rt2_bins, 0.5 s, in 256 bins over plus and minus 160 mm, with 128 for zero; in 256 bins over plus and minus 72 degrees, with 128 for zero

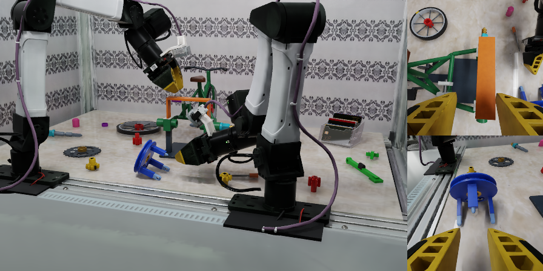R 128 -48 57, -5 92 -38, 100 3 -7, 30. L 299 30 192, 9 -62 -78, -99 -11 -3, 42. Camera -865 -412 398, 92 29 -27, 30 -95 1

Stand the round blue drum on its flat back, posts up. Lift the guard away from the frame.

0 129 127 129 128 127 127 175 129 128 129 128 128 128 141
